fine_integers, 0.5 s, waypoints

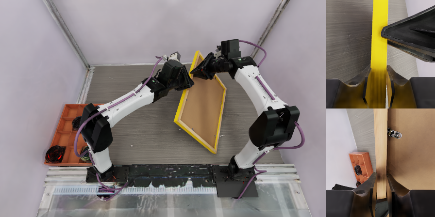R 425 -125 264, 55 57 -61, -20 -62 -76, 14. L 377 -100 247, 67 -57 -47, -20 -75 62, 21. Camera -115 14 859, 50 2 -87, 0 -100 -2
42453,-12478,26380,-22221,5477,-5699,1450,37701,-9991,24715,22242,864,9731,2079

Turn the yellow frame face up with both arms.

41611,-10878,31643,-18465,7316,-6708,30,37306,-7224,30333,23557,-3682,10783,668
